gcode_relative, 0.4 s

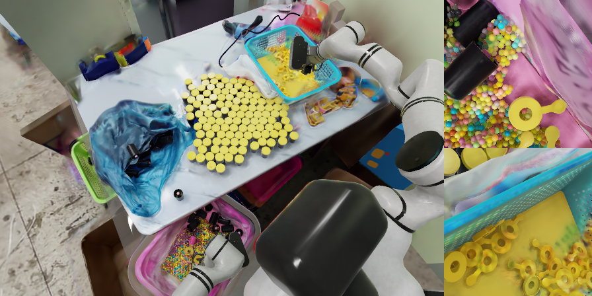R 424 -621 138, 42 -37 -83, 57 -60 56, 26. L 169 146 -103, 4 24 -97, -90 42 7, 2. Camera 127 98 838, 32 -31 -89, -70 -72 0

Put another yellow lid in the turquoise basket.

T1 G91 G1 X-29.3 Y120.8 Z11.1 A18.6 B8.4 C-8.5 S26.1
T2 G91 G1 X7.0 Y0.0 Z75.0 A-1.7 B0.4 C0.7 S0.0
